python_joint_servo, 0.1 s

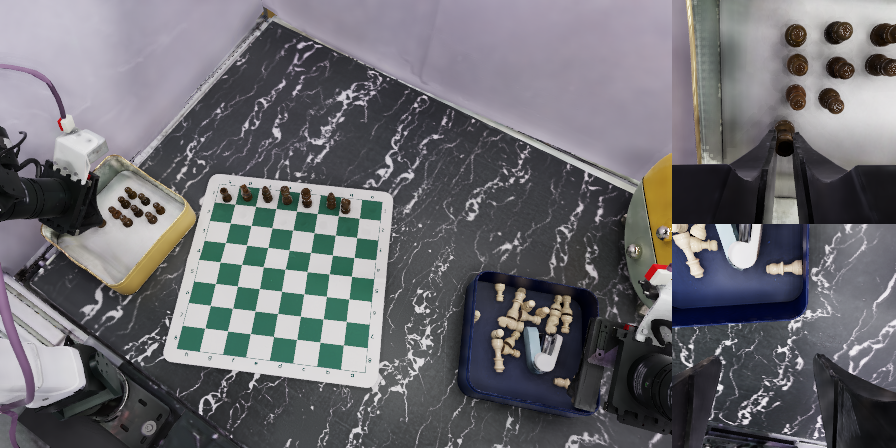R joints 7 100 88 -61 -4 -9, 355 -253 157, 31 10 -95, 31 -95 0, 69. L joints 55 87 47 -30 25 47, 203 519 43, 54 2 -84, 7 -100 2, 12. Camera 143 -8 768, 33 22 -92, 54 -84 -1
right.servo_j([0.126, 1.738, 1.532, -1.057, -0.072, -0.155])
right.gripper.move(0.069)
left.servo_j([0.968, 1.520, 0.823, -0.516, 0.441, 0.817])
left.gripper.move(0.012)

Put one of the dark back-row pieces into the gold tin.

right.gripper.move(0.070)
left.servo_j([0.975, 1.516, 0.806, -0.491, 0.468, 0.827])
left.gripper.move(0.025)
